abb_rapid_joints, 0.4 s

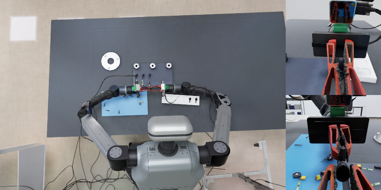R joints 2 152 -94 92 -30 -133, 394 38 91, 1 100 0, 100 -1 1, 13. L joints -3 140 -90 -89 39 129, 394 66 105, 1 -100 -1, -100 -1 0, 5. Camera 170 116 1482, 13 -1 -99, -4 -100 0
T_ROB_R: MoveAbsJ [1.6,151.9,-93.8,91.9,-30.5,-132.9], vmax, fine, tool0;
T_ROB_R: g_MoveTo 13.5;
T_ROB_L: MoveAbsJ [-3.1,140.2,-90.4,-89.4,39.4,129.4], vmax, fine, tool0;
T_ROB_L: g_MoveTo 4.5;

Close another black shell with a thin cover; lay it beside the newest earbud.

T_ROB_R: MoveAbsJ [1.7,151.9,-93.6,91.7,-30.6,-133.2], vmax, fine, tool0;
T_ROB_R: g_MoveTo 0.0;
T_ROB_L: MoveAbsJ [-3.1,140.1,-89.9,-89.4,39.1,129.3], vmax, fine, tool0;
T_ROB_L: g_MoveTo 24.7;
